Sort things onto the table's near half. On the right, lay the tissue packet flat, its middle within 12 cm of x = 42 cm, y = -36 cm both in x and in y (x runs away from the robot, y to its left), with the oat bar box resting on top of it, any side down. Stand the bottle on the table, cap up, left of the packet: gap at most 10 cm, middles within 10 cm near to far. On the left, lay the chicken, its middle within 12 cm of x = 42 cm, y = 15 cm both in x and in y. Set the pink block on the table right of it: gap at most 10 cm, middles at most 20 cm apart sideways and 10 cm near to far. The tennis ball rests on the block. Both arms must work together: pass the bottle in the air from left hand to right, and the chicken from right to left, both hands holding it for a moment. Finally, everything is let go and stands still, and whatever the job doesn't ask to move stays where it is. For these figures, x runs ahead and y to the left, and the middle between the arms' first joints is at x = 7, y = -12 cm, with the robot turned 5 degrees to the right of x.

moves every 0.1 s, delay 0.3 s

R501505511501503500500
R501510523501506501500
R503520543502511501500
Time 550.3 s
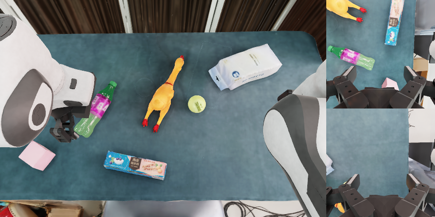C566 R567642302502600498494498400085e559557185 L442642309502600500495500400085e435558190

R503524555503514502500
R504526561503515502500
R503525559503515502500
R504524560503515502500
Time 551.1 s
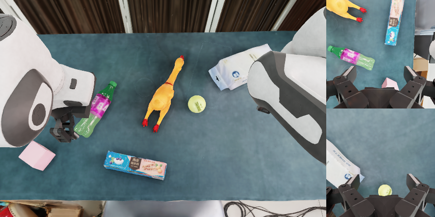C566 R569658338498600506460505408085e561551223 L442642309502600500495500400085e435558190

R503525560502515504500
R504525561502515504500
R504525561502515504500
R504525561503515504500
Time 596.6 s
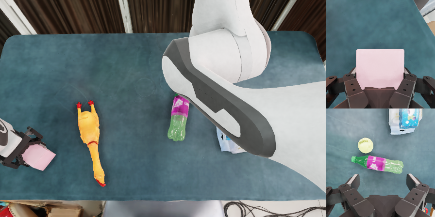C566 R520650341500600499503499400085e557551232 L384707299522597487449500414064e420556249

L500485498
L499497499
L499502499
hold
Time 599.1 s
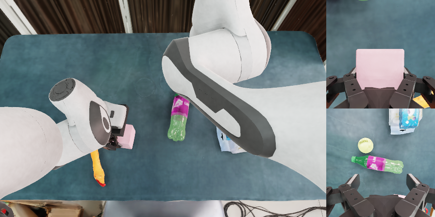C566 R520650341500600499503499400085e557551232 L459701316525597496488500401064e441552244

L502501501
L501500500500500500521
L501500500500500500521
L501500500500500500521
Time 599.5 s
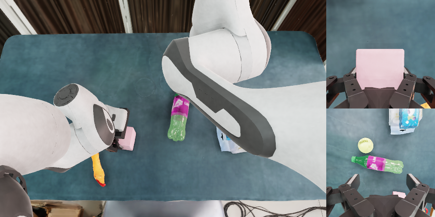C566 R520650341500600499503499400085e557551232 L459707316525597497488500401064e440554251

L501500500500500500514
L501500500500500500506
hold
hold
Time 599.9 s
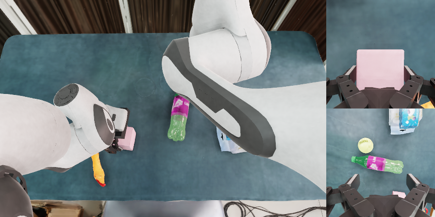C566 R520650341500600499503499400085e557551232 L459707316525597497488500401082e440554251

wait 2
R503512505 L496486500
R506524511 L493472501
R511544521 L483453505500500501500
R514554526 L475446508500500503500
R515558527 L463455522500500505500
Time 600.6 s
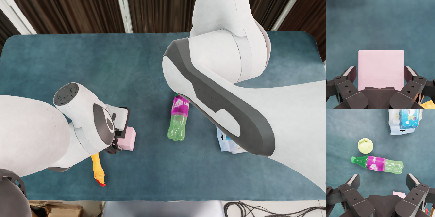C566 R521652341500600499503499400085e557552234 L459704317525597497488500401085e440554248

R514557527 L456468533500500507500
R512551525 L451479542499500508500
R511548524 L452481542499501508500
R507534518 L453477542500501507500
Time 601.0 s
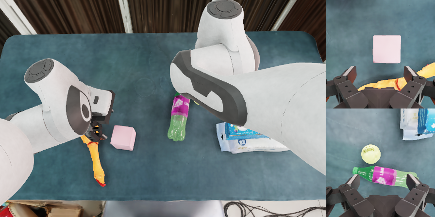C566 R527674351501600499503499400085e553556248 L447684323520598499488502401085e440551231

R505523513 L452478540500500507500
R501508506 L454480538500500507500
R500502503 L458482536500500507500
L470486526500500505500
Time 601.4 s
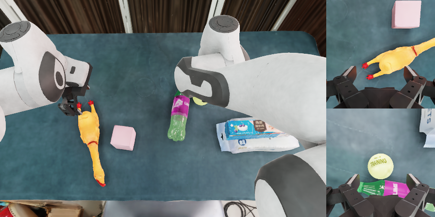C566 R531692359501600499503499400085e550564262 L427675340510599500488501401085e436552240

L479491517499500504500
L491497506
L496500502
L499501499
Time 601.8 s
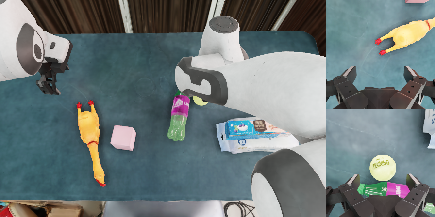C566 R531693360501600499503499400085e549565263 L412668353502600501488501401085e432553247

hold
hold
hold
hold
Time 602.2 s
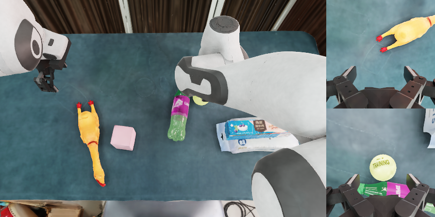C566 R531693360500600499503499400085e549565263 L411668354501600500488500401085e432554249

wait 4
R500514500
R499528500
R500541500
R500540501
R500526501
R499516501
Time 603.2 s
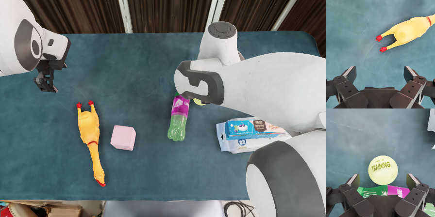C566 R531701359500600499503499400085e548567267 L411668354500600500488500401085e432554249

R499505500500500500460
R500501500500500500460
R501499500500500499460
R500499500500500499460
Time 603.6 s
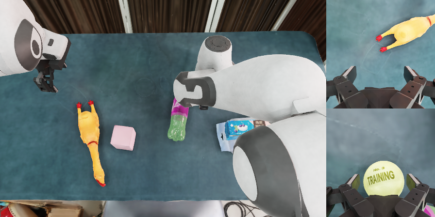C566 R531711360500600499503499400083e547573273 L411668354500600500488500401085e432554249

R500499500500500499460
R500499500500500500460
R501484500500500500460
R501469500
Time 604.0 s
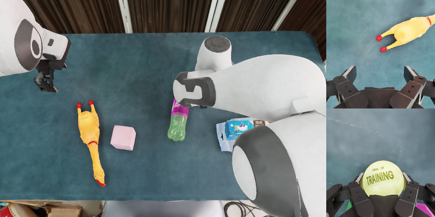C566 R531712360500600499503499400063e547572272 L411668354500600500488500401085e432554249

R500461499
R500466497
R500486498
R500497499
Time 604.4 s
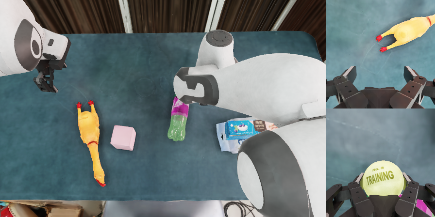C566 R531704360500600499503499400063e548570270 L411668354500600500488500401085e432554249

R500502499
hold
hold
hold
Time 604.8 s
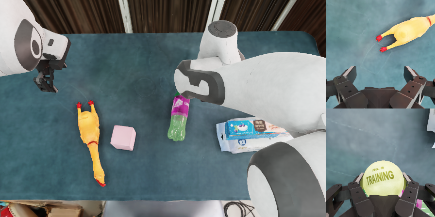C566 R531697360500600499503499400063e549566265 L411668354500600500488500401085e432554249

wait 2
R488494493
R476489486
R456480475
R447477470
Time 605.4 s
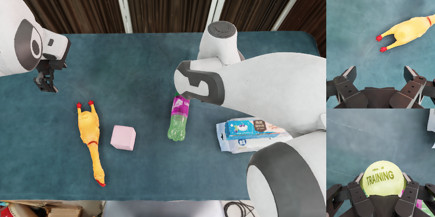C566 R530697359500600499503499400063e549566265 L411668354500600500488500401085e432554249

R444476467
R445479468
R446482468
R444483468
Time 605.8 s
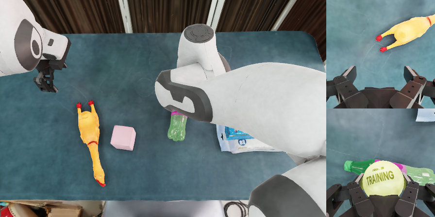C566 R512689349500600500504500400063e546561257 L411668354500600500488500401085e432554249

R442487467
R442490467
R443496469
R443500469
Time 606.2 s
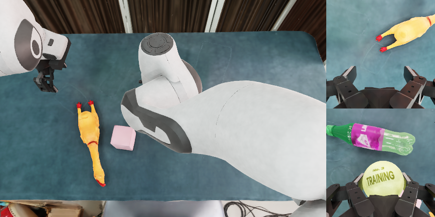C566 R489682335500600500504500400063e543558249 L411668354500600500488500401085e432554249

R453509476
R464517482
R483527494
R493534499
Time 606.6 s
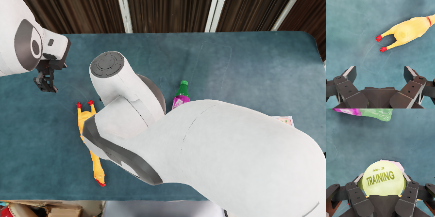C566 R465680321500600500504500400063e538559246 L411668354500600500488500401085e432554249

R499527501
R500517501
R499504501
hold
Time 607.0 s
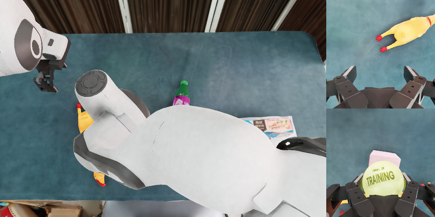C566 R459691317501600499503499400063e532563250 L411668354500600500488500401085e432554249

hold
hold
R499500501500500500522
R500500501500500500522
R500500500500500500522
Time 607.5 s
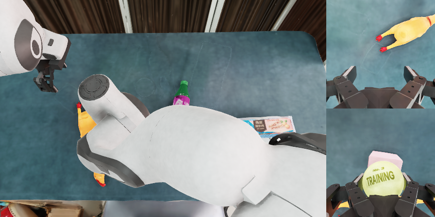C566 R459694317501600499503499400063e531564252 L411668354500600500488500401085e432554249

R500500500500500500515
R500500500500500500506
hold
hold
